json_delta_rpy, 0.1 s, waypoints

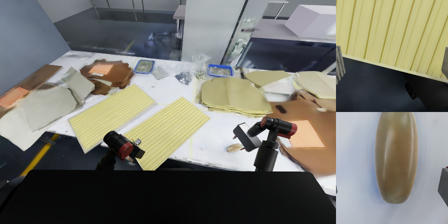R 359 -456 93, 4 -14 -99, -96 -30 0, 70. L 305 186 118, 14 -9 -99, -55 -83 0, 68. Base. Camera 109 2 786, 59 0 -81, 1 -100 0

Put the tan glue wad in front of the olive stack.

{"right": {"position": {"x": -1.2, "y": -2.4, "z": 0.9}, "rotation": {"roll": -0.5, "pitch": -0.1, "yaw": 0.0}}, "left": {"position": {"x": -0.1, "y": -0.5, "z": -0.1}, "rotation": {"roll": 0.0, "pitch": 0.1, "yaw": -0.1}, "grip": 0.97}, "base": {"forward": 0.4, "left": 0.3, "turn_left": 0.0}}
